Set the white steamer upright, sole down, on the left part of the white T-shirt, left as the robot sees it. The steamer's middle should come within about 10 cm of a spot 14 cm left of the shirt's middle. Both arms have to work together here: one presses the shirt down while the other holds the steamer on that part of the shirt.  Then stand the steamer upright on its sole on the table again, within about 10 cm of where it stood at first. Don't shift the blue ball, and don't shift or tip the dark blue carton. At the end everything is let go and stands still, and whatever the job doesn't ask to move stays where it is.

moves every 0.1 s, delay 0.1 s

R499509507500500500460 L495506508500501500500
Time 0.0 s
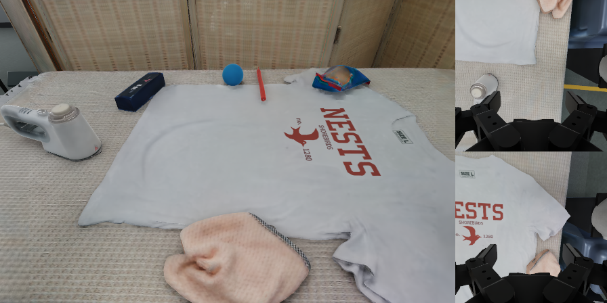C543 R561520305499600495502495400085e562431191 L438517306501600499500499400085e437431188

R498517513500500500460 L489511515500502500500
R495535526500500500460 L478523530500505500500
R492552535500500500460 L468534542499507500500
R490567543498500500460 L459544553498509501500
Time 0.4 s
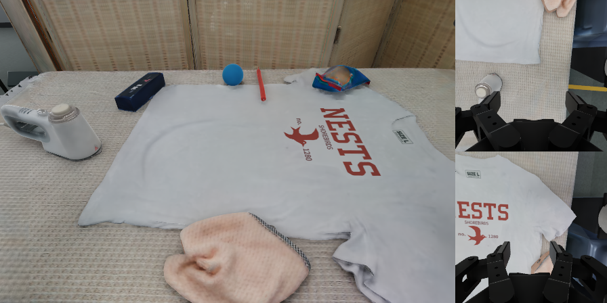C543 R561522309499600499502499400047e562429194 L436519310502600502498502400085e437430192

R488575547497501500460 L455549559497509502500
R487578549497501500472 L454551563496511502500
R486577551497502500488 L454552564496513503500
R486574553497502500500 L455554563497512503500
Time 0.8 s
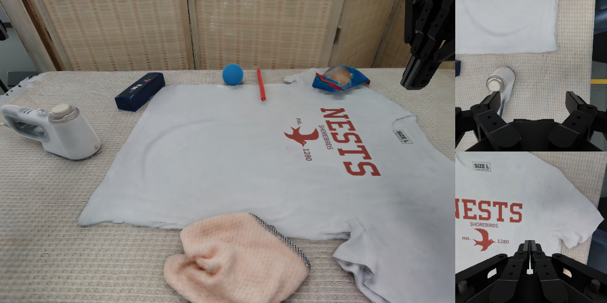C543 R559541322500600500503500400002e562424216 L425530324502600503489503401085e435425212

R487572555 L456555562497511503500
R488568554498501500500 L459555556498509502500
R489565551 L463553552498507501500
R491555542 L472545542498505500500
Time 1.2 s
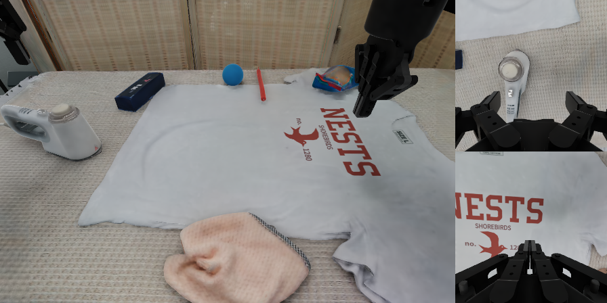C543 R556560336500600500502500400001e561425242 L413545340500600501479501402085e433424237

R493546535 L479537535499503499500
R495534526500501499499 L486528526
R497525521 L490521521500502499500
R498519516 L491517516
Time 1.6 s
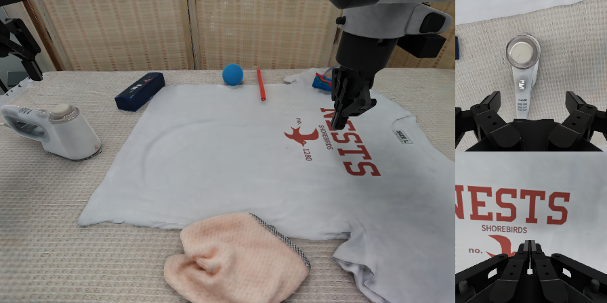C543 R553573345499600499502499400001e561431260 L406555349499600499476499403085e432428253

R498517514 L492515514
R498514510 L494512511
R499511508 L496510509
R499510505 L497508507
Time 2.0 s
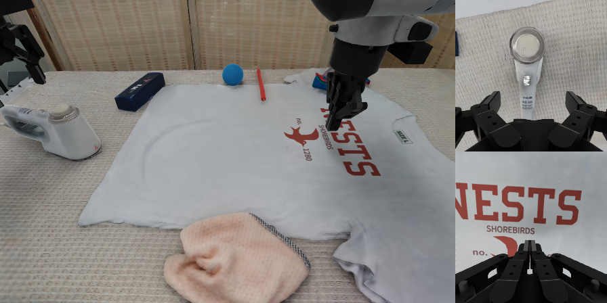C543 R553576348499600500501500400001e561433264 L404558351498600499475499403085e432430257

R500508504 L498507506
R500508503 L499506505
R500507503 L499506504
R500507503 L498506504
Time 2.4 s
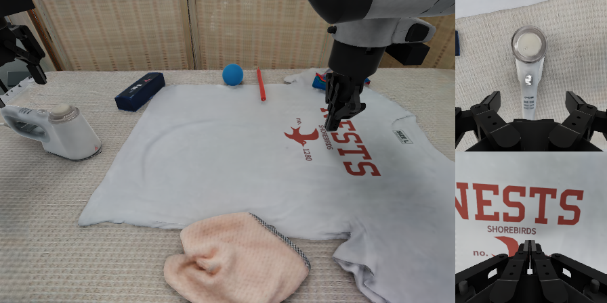C543 R553576348499600500501500400001e561433265 L404558352499600499475499403085e432431258

R500506502 L498505503
R500504502 L499503502
hold
hold
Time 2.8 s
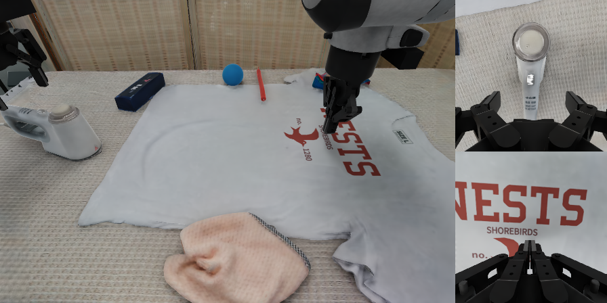C543 R553578349500600500501500400001e560434267 L404560353500600500475500403085e431431259

R501498500 L501498499
R501497499 L501498499
R501498499 L501498499
R501498498 L501498499
R501498498 L501498499
R501498498 L501498499
R501498498 L501499498
R501498498 L501499498
R500498498 L501499498
R500498498 L501499498
R500498498 L498506500
R500498498 L496513502
R500498498 L494521503
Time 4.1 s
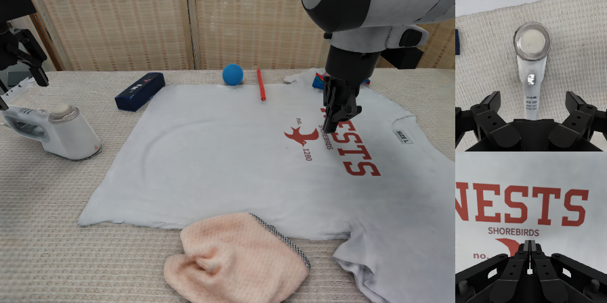C543 R553578349500600500501500400001e560435267 L404560353500600500475500403085e431432260

R500499498 L491529503
R500500497 L492533503
R500500497 L493534502
R500500497 L495532503
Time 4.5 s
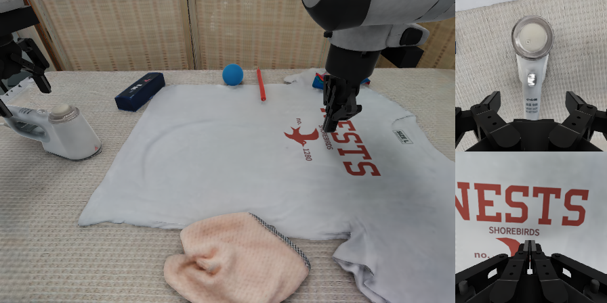C543 R553578349500600500501500400001e560434267 L402565354500600500475500403085e431433263

L496528503
L497520503
L498513504
L499508504
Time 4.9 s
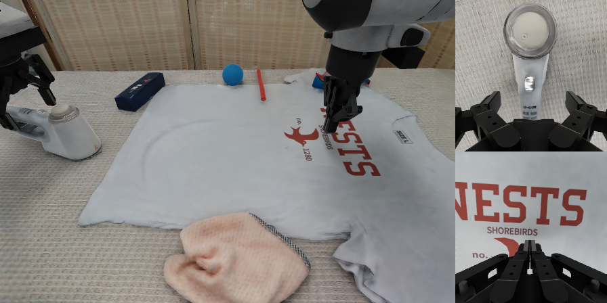C543 R553578349500600500501500400001e560434266 L402572353500600500475499403085e431435267

L499506504
L499506504500501500460
L499506504500501500460
L499506504500501500460
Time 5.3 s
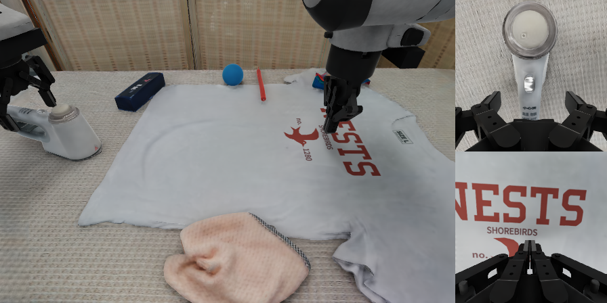C543 R553578349500600500501500400001e560434266 L401572353500600500475500403076e431436267

L500505504500500500460
L500504503500500500460
L500502502500500500460
L500500501500500500467
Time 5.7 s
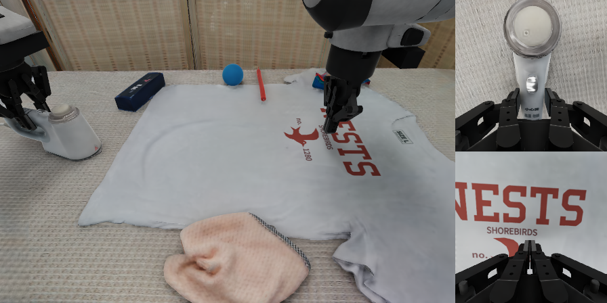C543 R553578349500600500501500400001e560434266 L401574354500600500474500403031e430437269

L500500500500500500472
L500500500500500500472
L500500500500500500472
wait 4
L500493500
L500485500
L500474500
L500464499
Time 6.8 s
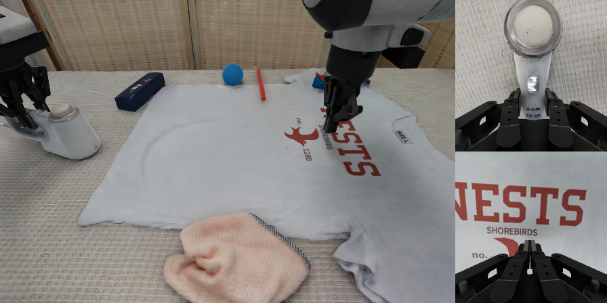C543 R553578349500600500501500400001e560434266 L401573355500600500474500403029e430437269

L500459498
L501456496
L500461493
L500468491
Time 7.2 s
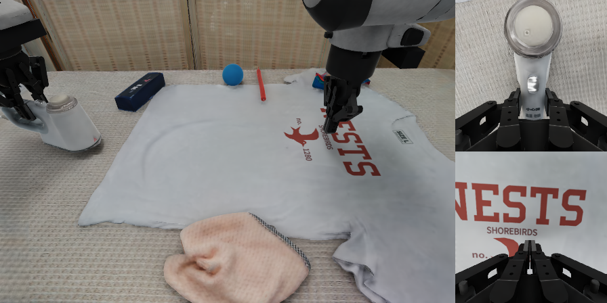C543 R553578349500600500501500400001e560434266 L401569357501600500474501403029e430436267

L499475490
L499480489
L499481489
L499481489
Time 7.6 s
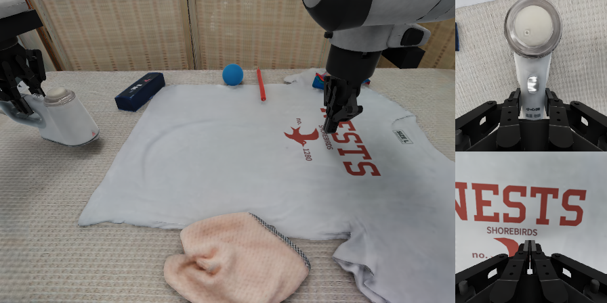C543 R553578349500600500501500400001e560434266 L402566357501600501474501403029e430435265

L498482491
L499484493
L500489495
L502495496
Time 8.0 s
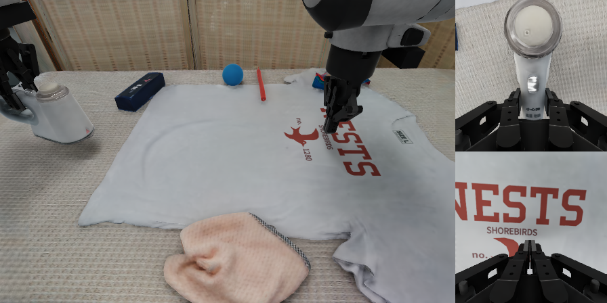C543 R553578349500600500501500400001e560434266 L401562355500600499474500403029e430433263

L502500498
L502503500
L501504503
L500503504
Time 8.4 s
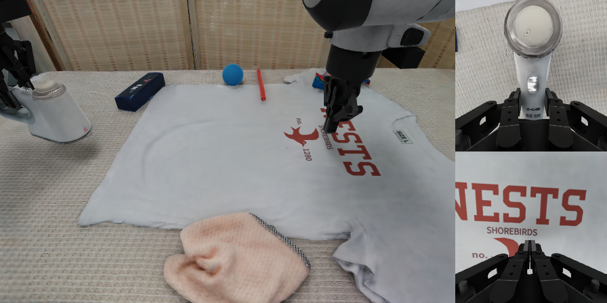C543 R553578349500600500501500400001e560434266 L402561353500600499474500403029e431432260

L498502504
L498502504
L497502504
L498502504
L498502504
L498502504
L498502504
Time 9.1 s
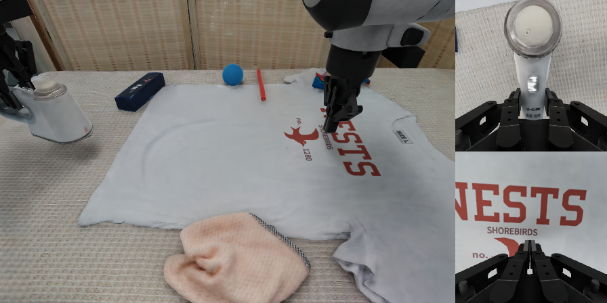C543 R553578349500600500501500400001e560434266 L402561353500600500474500403029e431432260

L499502503
L499502503
R500506500 L508502503
R500511500 L518501503
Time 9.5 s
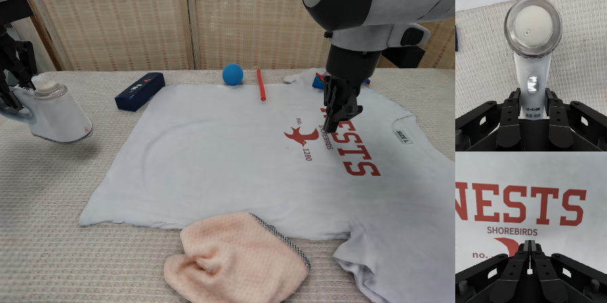C543 R553578349500600500501500400001e560434266 L402561354500600500474500403029e431432261

R500514500 L535500503
R500518501 L551500503
R500519501 L566499502
R500520503 L576499500
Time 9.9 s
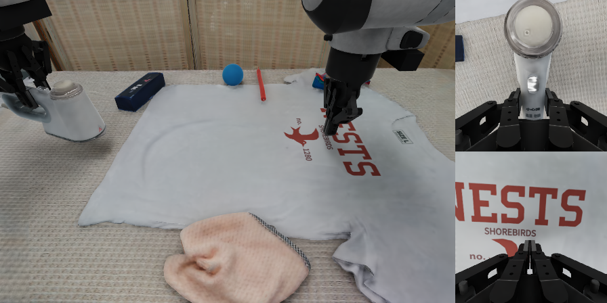C543 R553579348500600499501499400001e560435267 L410562356499600500474499403029e433432262

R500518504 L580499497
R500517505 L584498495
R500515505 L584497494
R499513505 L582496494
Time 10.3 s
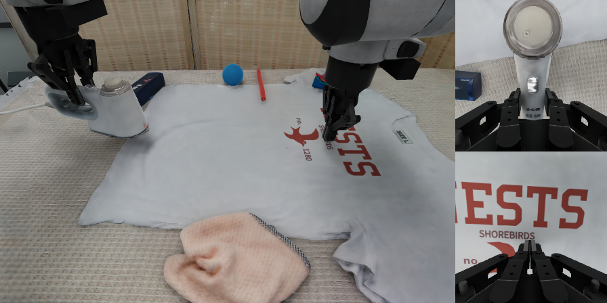C543 R553582348500600498501498400001e560436269 L432562358499600500475499403026e438432262

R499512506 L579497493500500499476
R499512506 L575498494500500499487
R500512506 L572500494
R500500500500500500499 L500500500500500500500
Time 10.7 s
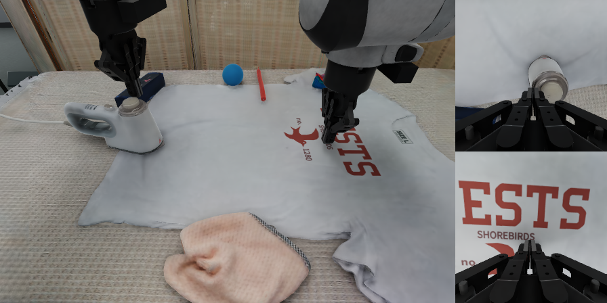C543 R553584347500600498501498400001e560437270 L458561359500600502474502403001e444432261

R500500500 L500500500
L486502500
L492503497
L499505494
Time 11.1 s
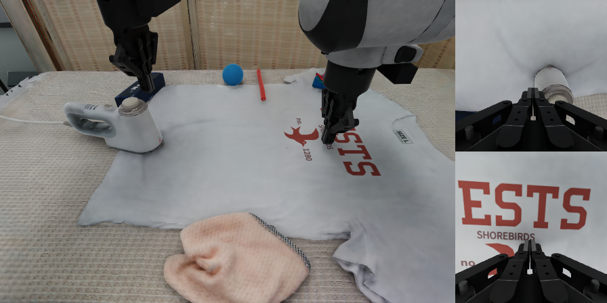C543 R553584347500600498501498400001e560437270 L461559361500600503475503403001e445432261

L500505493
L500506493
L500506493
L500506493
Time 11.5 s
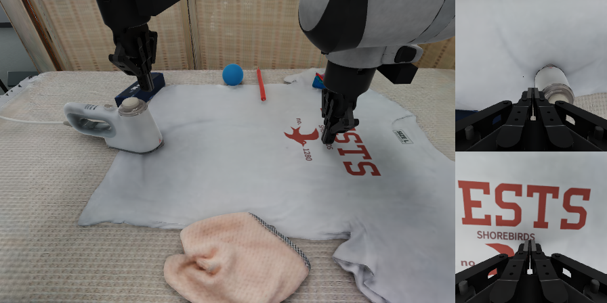C543 R553584347500600498501498400001e560437270 L461559361500600503475503403001e445432261

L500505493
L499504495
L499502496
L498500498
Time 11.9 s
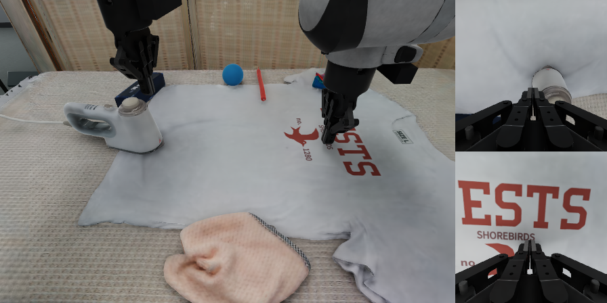C543 R553584347500600498501498400001e560437270 L461560360500600502474501403001e445433262

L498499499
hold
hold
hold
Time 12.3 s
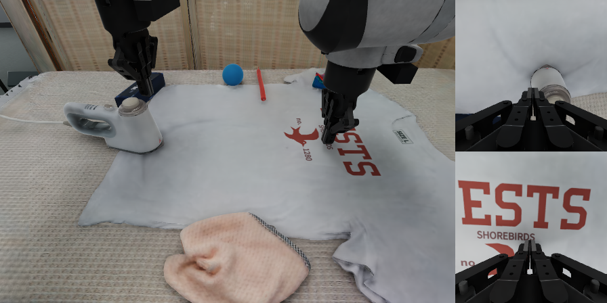C543 R553584347500600498501498400001e560437270 L460561360500600501474501403001e444433262

L501499499
hold
hold
hold
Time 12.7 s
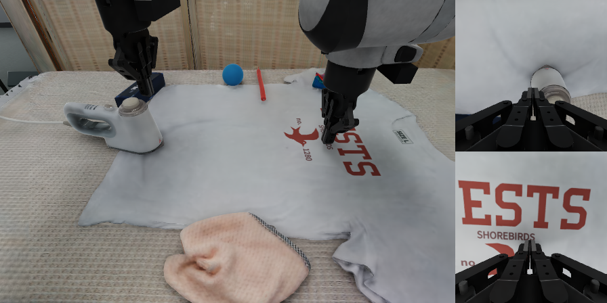C543 R553584348500600498501498400001e560437270 L461561360500600501474501403001e444433262

hold
hold
hold
hold
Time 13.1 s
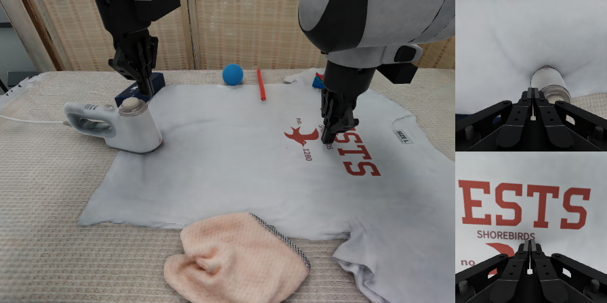C543 R553584348500600498501498400001e560437270 L461561360500600501474501403001e444433262

hold
hold
hold
hold
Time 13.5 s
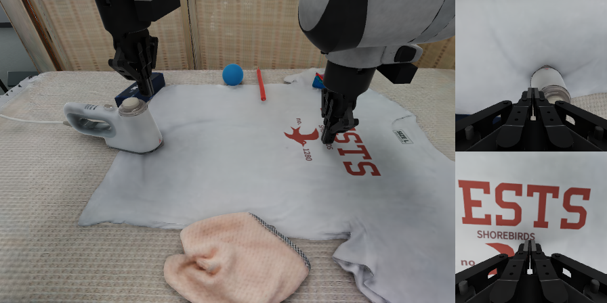C543 R553584347500600498501498400001e560437270 L461561359500600501474501403001e444433262

hold
hold
hold
hold
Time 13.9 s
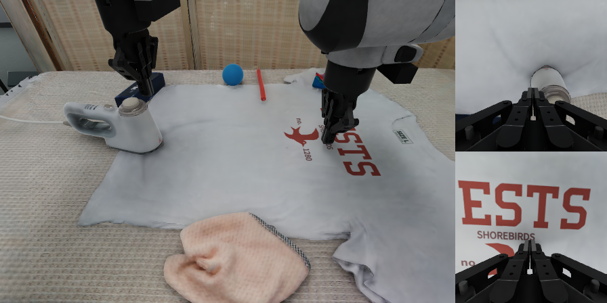C543 R553584348500600498501498400001e560437270 L461561359500600501474501403001e444433262

hold
hold
hold
hold
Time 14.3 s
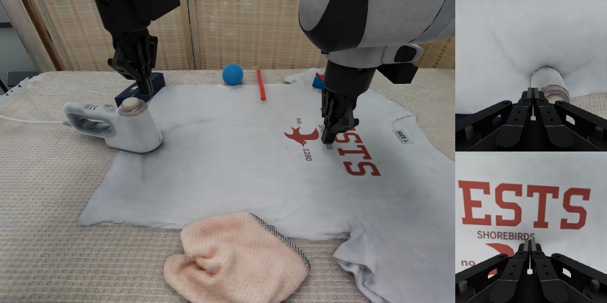C543 R553584348500600498501498400001e560437270 L461560359500600501474501403001e444432262

hold
hold
hold
hold
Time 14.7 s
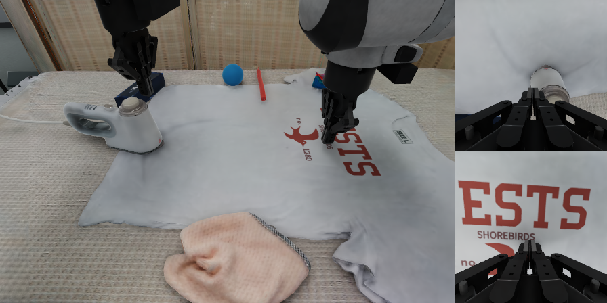C543 R553584348500600498501498400001e560437270 L461560359500600501474501403001e444432261

hold
hold
hold
hold
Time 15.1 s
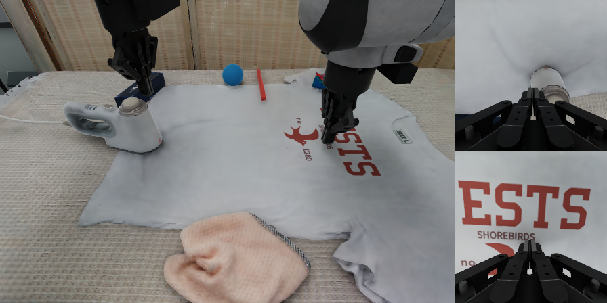C543 R553584348500600498501498400001e560437270 L461560359500600501474501403001e444432261

hold
hold
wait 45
L493496499501500499540
L485492498501500499540
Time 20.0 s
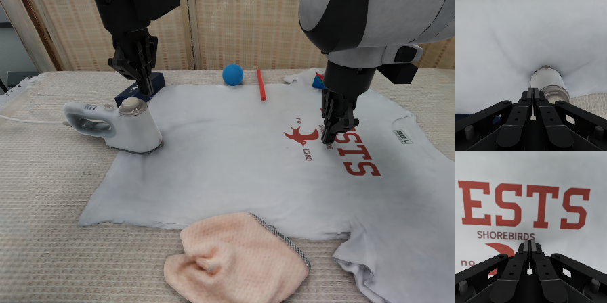C543 R553584347500600498501498400001e560437270 L461560359500600502474501403001e444432261

L471489495500500499540
L460487491500500499540
L454489487499499499540
L453493484497498499540
